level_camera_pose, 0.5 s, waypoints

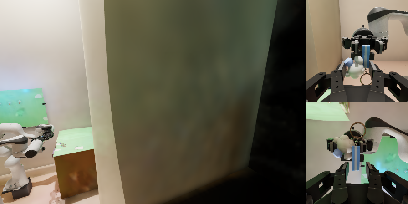R -1121 687 1350, -41 0 91, -91 2 -41, 34. L -1112 727 1377, 42 0 -91, -91 0 -42, 43. Camera 1476, 0 24 97, 100 0 0
R220672587459500591409502459034 L222682594542500409409500458043

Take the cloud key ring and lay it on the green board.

R220672588458500591409501458000 L222682594542500409409500458004
